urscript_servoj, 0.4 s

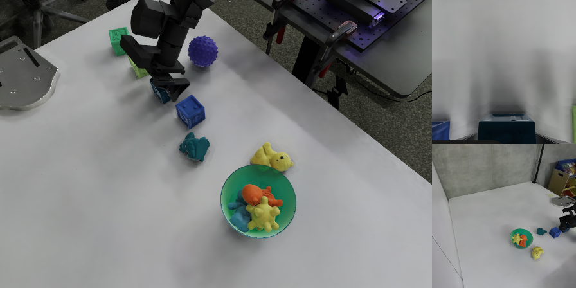R joints -21 156 115 -17 -11 -12, 545 -189 17, 55 -1 -83, -9 -100 -4, 74. Camera 756 258 627, -29 -34 -89, -75 66 -1
servoj([-0.3725, 2.7270, 2.0002, -0.2886, -0.1896, -0.2167])
rq_move(0)

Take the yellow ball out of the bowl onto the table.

servoj([-0.3756, 2.5765, 1.9475, -0.3555, -0.1885, -0.2211])
